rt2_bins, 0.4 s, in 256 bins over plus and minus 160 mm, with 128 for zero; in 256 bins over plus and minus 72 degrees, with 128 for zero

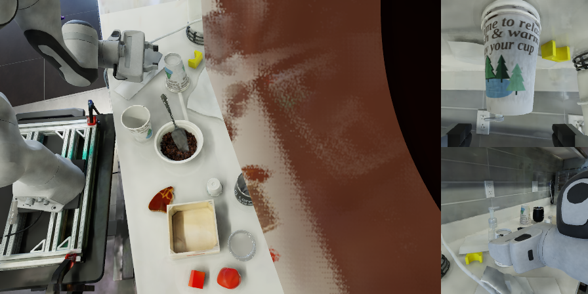R 332 357 137, 99 1 -16, -1 100 -1, 68. Camera 494 -353 844, 4 45 -89, 100 -8 0

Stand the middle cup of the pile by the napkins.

0 155 126 111 128 128 128 32
